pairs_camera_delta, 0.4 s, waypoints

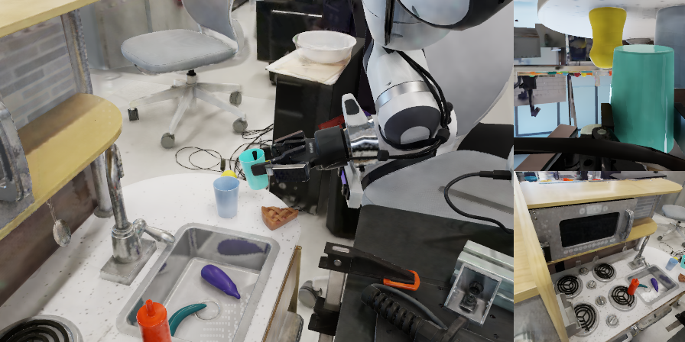R 3 -14 857, -96 21 18, -4 53 -85, 45. Camera 533, 0 -84 -54

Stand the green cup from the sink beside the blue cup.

position x=-1 y=+23 z=+13 rotation rx=+0.1 ry=+0.0 rz=-0.1 grip=-41
